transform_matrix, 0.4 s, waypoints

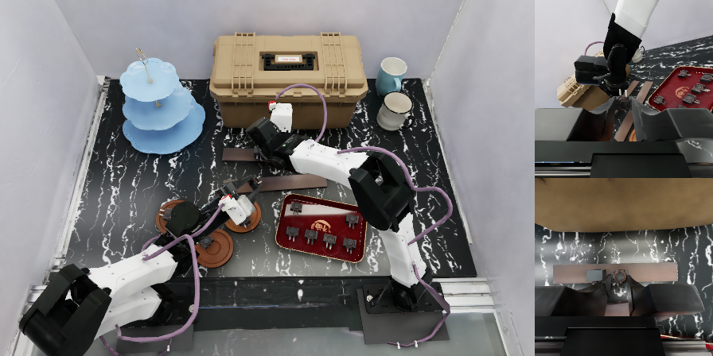R 433 -10 62, 77 -8 -64, -10 -100 1, 31. L 244 60 194, 57 -82 9, -69 -54 -49, 31. Camera -164 50 946, 49 -3 -87, -5 -100 0
right matrix: 0.634 -0.099 0.767 0.433 -0.054 -0.995 -0.083 -0.010 0.772 0.011 -0.636 0.062; gripper: 0.031
left matrix: -0.450 -0.687 0.571 0.244 -0.216 -0.537 -0.815 0.060 0.867 -0.490 0.093 0.194; gripper: 0.031

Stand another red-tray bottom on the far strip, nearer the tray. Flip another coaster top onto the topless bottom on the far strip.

right matrix: 0.641 -0.090 0.763 0.435 -0.052 -0.996 -0.075 -0.010 0.766 0.008 -0.643 0.043; gripper: 0.020
left matrix: -0.606 -0.586 0.538 0.249 -0.094 -0.619 -0.779 0.054 0.790 -0.522 0.320 0.233; gripper: 0.020
